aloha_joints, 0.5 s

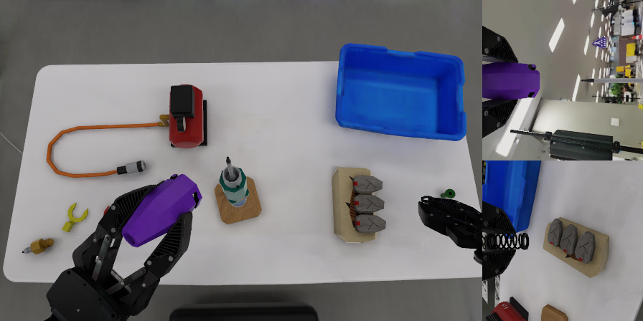R joints -65 -103 73 -127 81 -40 2, 381 -345 232, 50 34 -80, -36 92 16, 20. L joints 92 90 57 -152 -136 31 -33, 352 84 483, 75 -61 26, 64 77 0, 44. Camera 302 -1 849, 27 1 -96, 0 -100 -1
[1.602, 1.575, 0.991, -2.656, -2.375, 0.540, -0.582, 0.42, -1.135, -1.806, 1.281, -2.213, 1.414, -0.694, 0.040, 0.19]

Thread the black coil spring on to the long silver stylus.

[1.602, 1.575, 0.991, -2.656, -2.375, 0.540, -0.582, 0.32, -1.157, -1.874, 1.216, -2.427, 1.364, -0.468, 0.041, 0.07]
